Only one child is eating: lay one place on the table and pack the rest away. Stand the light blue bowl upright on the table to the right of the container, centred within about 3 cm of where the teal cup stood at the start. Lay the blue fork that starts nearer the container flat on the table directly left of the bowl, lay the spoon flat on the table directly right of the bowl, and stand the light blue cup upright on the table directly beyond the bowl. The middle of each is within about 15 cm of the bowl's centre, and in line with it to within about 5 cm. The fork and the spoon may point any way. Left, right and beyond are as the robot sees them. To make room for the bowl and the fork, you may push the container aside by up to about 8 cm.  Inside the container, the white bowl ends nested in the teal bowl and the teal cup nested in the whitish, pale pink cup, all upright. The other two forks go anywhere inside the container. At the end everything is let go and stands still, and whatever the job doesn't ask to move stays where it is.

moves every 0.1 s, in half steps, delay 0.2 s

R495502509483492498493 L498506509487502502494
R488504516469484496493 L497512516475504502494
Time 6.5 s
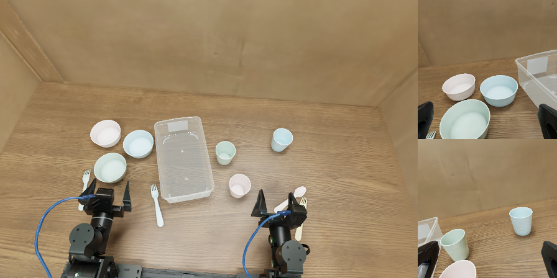C561 R555679307504505600597522495093 L431682316502509600599515497093

R475510531440470493482 L495526530452510506485
R462502541427458487486 L497520540442516508487
R454506550416450480478 L499532550432522515481
R454508556416446477484 L501540554428526519487
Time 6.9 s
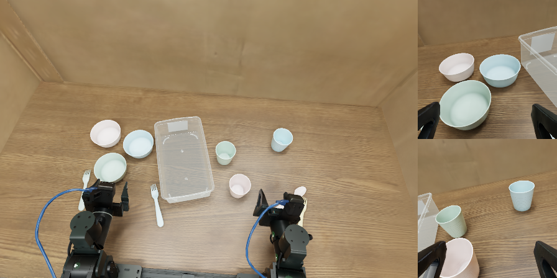C561 R554687310497535593598521495076 L429690318501532595599515494079

R457504561422446474478 L498536557432526523482
R458506564424448471486 L493532563437524527488
R468506552441456473486 L492524552452520525489
R482504545457466473492 L487516542465514525494
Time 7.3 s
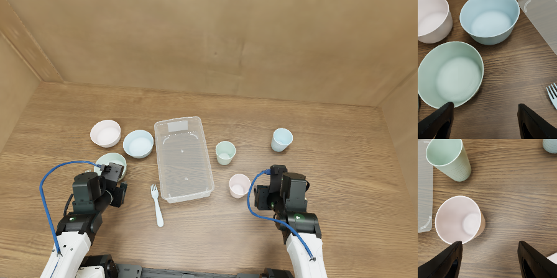C561 R547695315482584551598516508048 L428703324506575566596514476055

R496494531480480480500 L492498530486510519500
R502486528498488487500 L493486526499506513500
R504482520507492492500 L494478522506504508500
R501482517507494495500 L497478521506504505500
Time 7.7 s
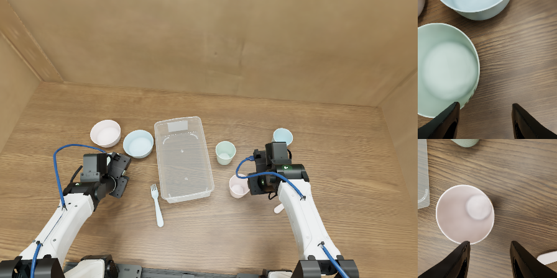C561 R543699319485596522597511520037 L427710327502589546593515466047

R500484516505494497500 L497478521506504505500
R500484516505496497500 L497478521506502505500
R499488513505496497500 L498484517505502504500
R500494506 L499492507
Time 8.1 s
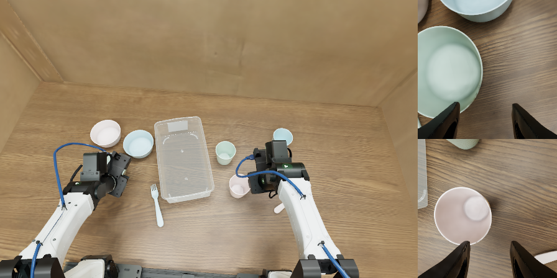C561 R544698320485596523597510521037 L427709328502588547592517466047

R500498503
hold
hold
hold
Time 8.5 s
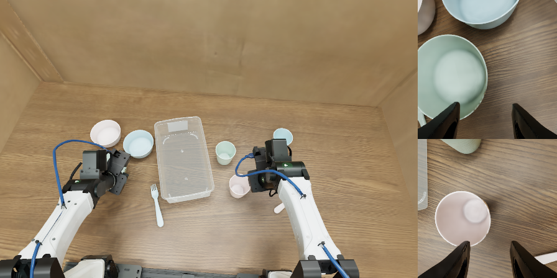C561 R544697321486596524597508523037 L427707329501587548592518465047

hold
L502534510497500500500
L503568518494500500500
L503582527
L501586517493498499500
L501570511493498499500
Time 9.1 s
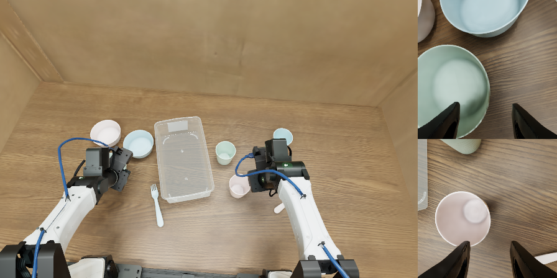C561 R544697321486596524597508523037 L427711335501587550592519465047

L500560503493498499500
L500536494
L501518490498498499500
L499510489500498500490
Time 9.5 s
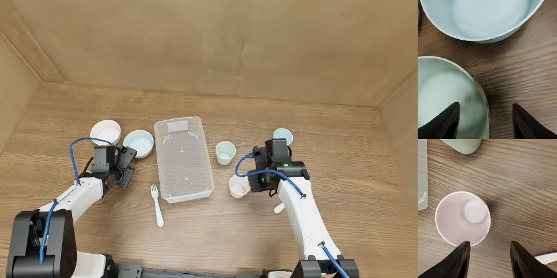C561 R544697321486596524597508523037 L427720339501587549592519465047

L499510489500498500490
L500512484498498499486
L500512484498498499490
L500512484498498499485
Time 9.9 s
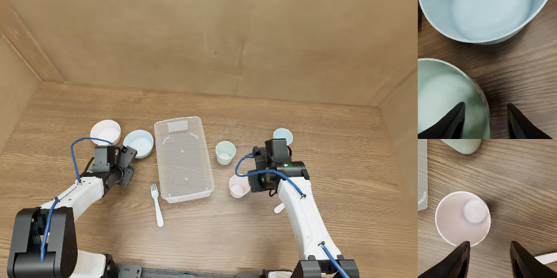C561 R544697321486596524597508523037 L427720340500587549592520465035

L500512484497498497490
L501506490498500499486
L501500496500500500491
L501498498501500498486
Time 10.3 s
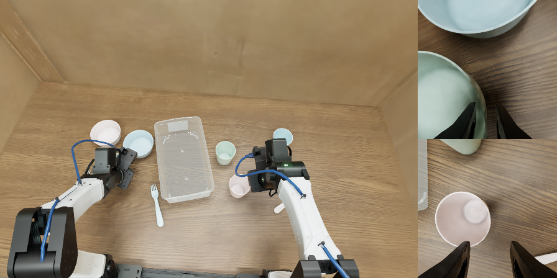C561 R544697321486596524597508523037 L427722338500588548592519465014

L500498500501500498490
L501500498498500499495
L500500497498500499495
L500474506501500498495
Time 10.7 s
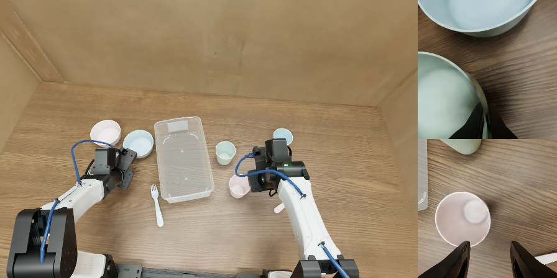C561 R544697321486596524597508523037 L427722338500587549592520465006

L501448511506502500495
L500406518508512499495
L501368530511522499495
L513336540516538500495
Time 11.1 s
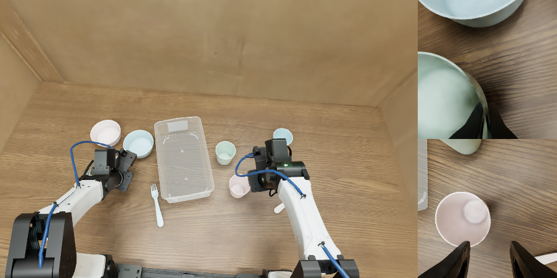C561 R544697321486596524597508523037 L427719335500590544591518463006

L520324541516548500495
L564354548513560501495
L603386558510568501495
L640428558507568501495
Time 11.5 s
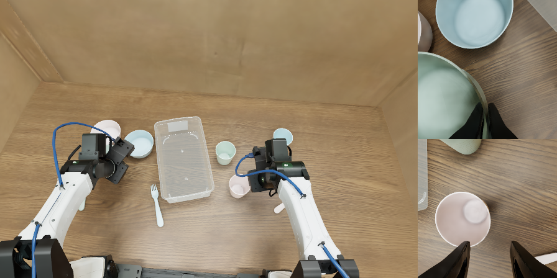C561 R544697321486596524597508523037 L429699337508590543585517450006

L658460556503566500495
L662478551503560500495
L661484553503556500495
L658490550503552500495
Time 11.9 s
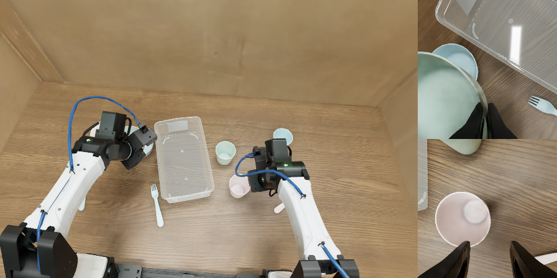C561 R544697321486596524597508523037 L451688345522589540563518424006

L654494549503550500495
L617506536503544500495
L584518523501538498495
L543514514501524498495
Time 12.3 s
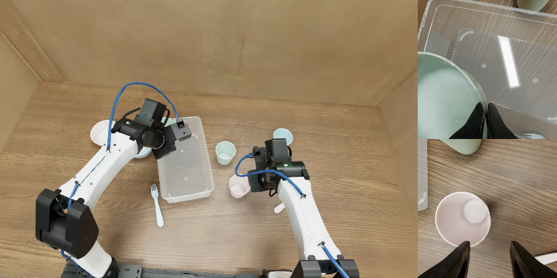C561 R544697321486596524597508523037 L476689351531590532540518410006

L528500514503516500495
L519490514505510497495
L517486514505508497495
L515490513503508497495
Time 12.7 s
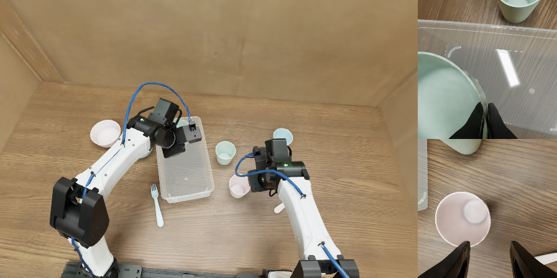C561 R544697321486596524597508523037 L482692352532591527531517406006

L515490513503508497495
L512492508503506497495
L506498502
L504500501
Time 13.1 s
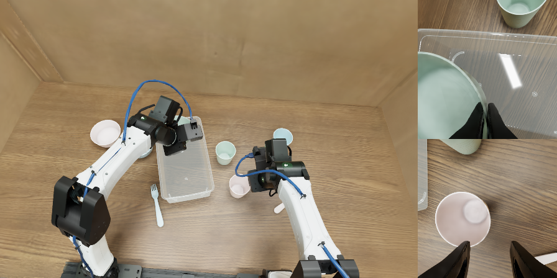C561 R544697321486596524597508523037 L483691353534590528529518406006

hold
hold
hold
hold
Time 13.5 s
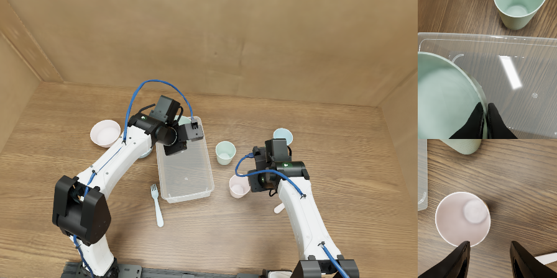C561 R544697321486596524597508523037 L484691353535590527527518406006

hold
R497538500496500499500 L500534500496500502495
R493576499492500501500 L501568498495500503495
R491602492487500499500 L500606494495500503495
R492610482484500500500 L492636479489500506495
R492584485487502499500 L487638473486498507495
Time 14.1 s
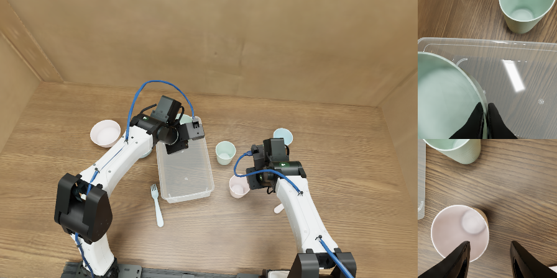C561 R542704325486596526597508524037 L486696356537588530527521406006

R496566483490502499500 L487624473489498506495
R499536489493502499500 L487596475490498505495
R501514493497502500500 L487578475490498505495
R502508491497500500493 L487562478493498505495
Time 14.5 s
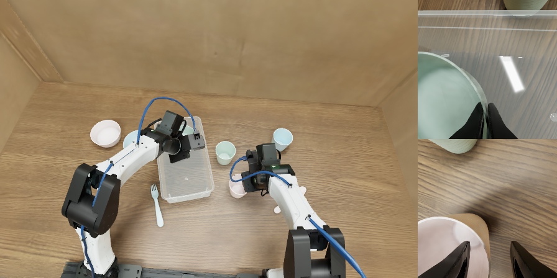C561 R541713326486596524597508524037 L486714355536589528527519406006

R501508490497500500493 L487554478493498505495
R501508490497500500489 L488534484495498503495
R501506490497502500492 L492516491497498503495
R501506490497502500489 L492512491
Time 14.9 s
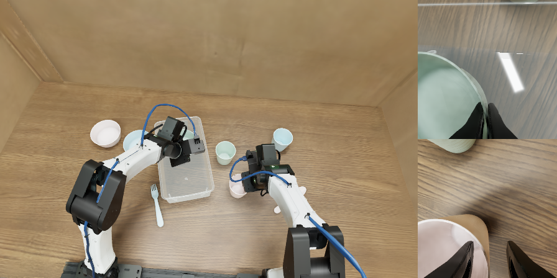C561 R541713326486596525597508524027 L486719355536589528527519406006

R501508490497500500493 L492512491
R501508490497500500490 L492512491497498503529
R501506490497500500493 L492510491497498503529
R502506491498500499487 L491490492499498502519
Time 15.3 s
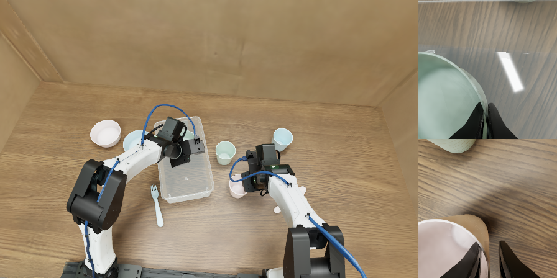C561 R541713326486596525597509523015 L486719355536589528527519406010

R502504494498500499491 L491470492502498501500
R501502496498500499495 L489434488
R501502496498500499495 L488394492506498500500
R502476501503500500495 L482350508511492499500
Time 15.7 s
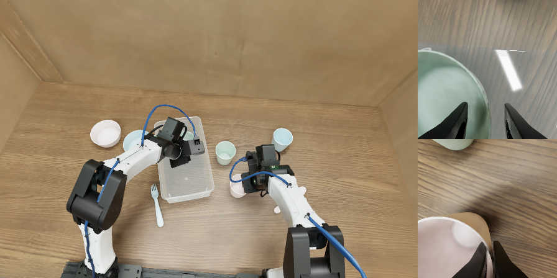C561 R541714326486596524597509523007 L485719353535590525527516405033

R501450508506500500495 L476326521514488502500
R501408508506496500495 L423358531513482506500
R499366523511494499495 L374400538512478511500
R494328537517488502495 L328446539505476515506
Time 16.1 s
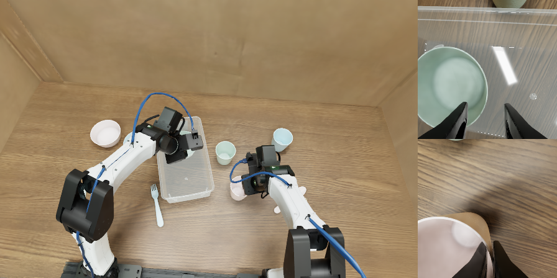C561 R541713322486597519597509523007 L483701351532592524527515405033

R491314537517484502495 L314466540504478517506
R461344538516482500495 L317474537504484517505
R432380539516482500495 L319478534502486515500
R385432535509482502495 L321484532501488517500
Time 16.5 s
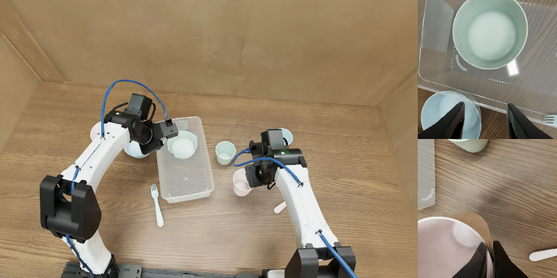C561 R540687324486597519596508527007 L454695357522594526541515410039

R359470534503486503495 L319498531498488517500
R345486532500490500495 L326516526494490519505
R343488531500494500495 L331526523494488519505
R348484534502496501495 L383556507491492516500
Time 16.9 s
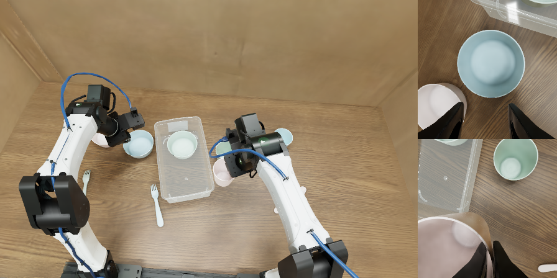C561 R521680327483597519591508541006 L428693361515595527548517414041

R352484533503498503495 L430582486487494512500
R391500527502500501495 L465556488492496509500
R429518518503500500495 L483530486492498506500
R468512512 L487508491496498505500
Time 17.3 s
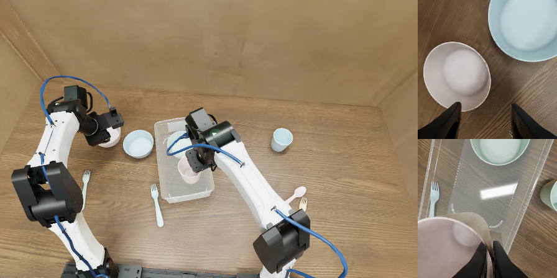C561 R495681330482597516587509548006 L410700364507596526552518416044

R486498517504504501495 L485504492
R494494513 L487504494
R494494513 L488504492
R494494513 L488504492
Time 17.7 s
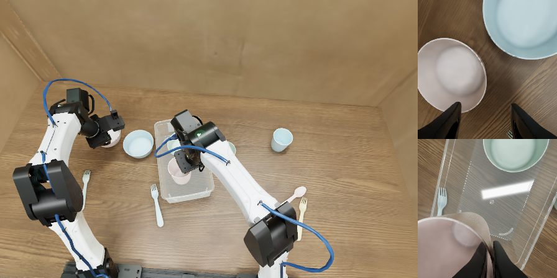C561 R489683330482597515587508548006 L410702364506597524551518416044

R492494512 L488504492
R492492512 L490504494
R495492509 L494504495
R498494506 L497504495
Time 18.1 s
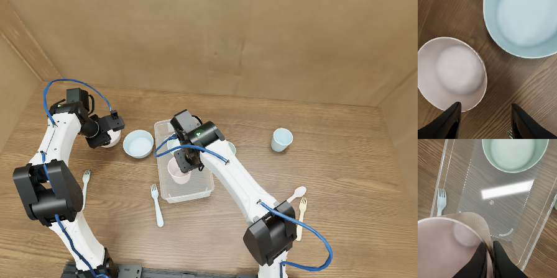C561 R489683331483597515588508547006 L410702364505597524551518416044

R497496503 L498504496
L498504496
L498504496
L498504496
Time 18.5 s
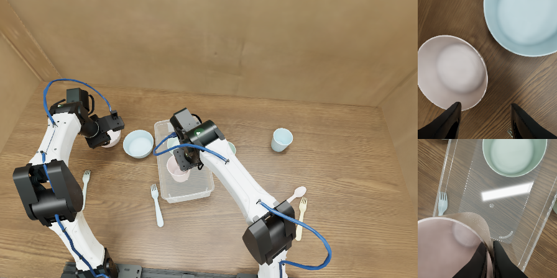C561 R488682332482597517588508547006 L409702363505597524551518416044

L500504494
L498502496
hold
hold
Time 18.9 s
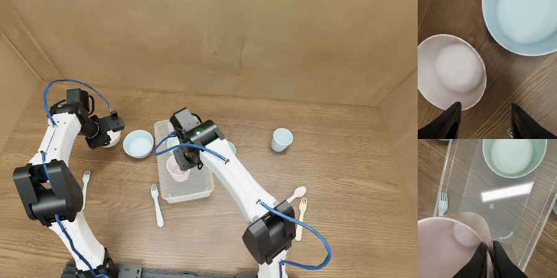C561 R488682332482597517588508547006 L409703363505597523551518416044

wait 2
R501528493 L502538501
R499554489498500499495 L502576504496500499500
R504596483495500496495 L502594507
R510614479494500495495 L502594513
R516612479494500495495 L504574514
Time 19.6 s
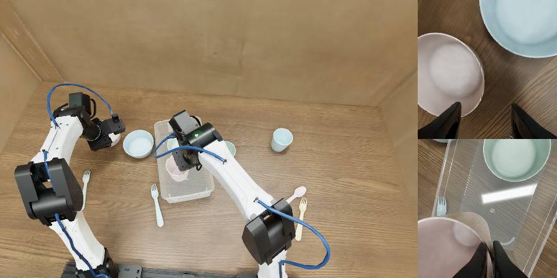C561 R487688333481597518588508547006 L409709363505597523551518416044

R516606479494500495495 L504552514500500500500
R514586481494500495495 L502520515504500501500
R514572481494500495495 L502500515
R514558481494500495495 L502496513504500501492
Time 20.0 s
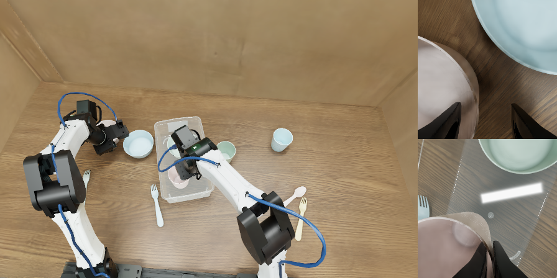C561 R487704333481597518588508547006 L409720365505597522552516416044

R513548482495500496495 L504498514504500501492
R508530488 L502498513504500501486
R505514494498500499495 L502496513504500501490
R505510494 L502498513504500501486
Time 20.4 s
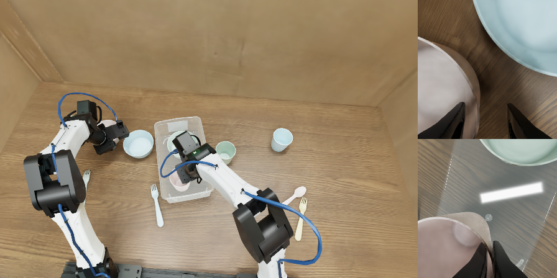C561 R487711332482597518588508547006 L409720365505597522552516416035

R505508494 L502498513504500501490
R505508494498500499525 L502498510502500501486
R507508492498500499525 L500498506500500500491
R504484495502500501517 L500498506502498501486
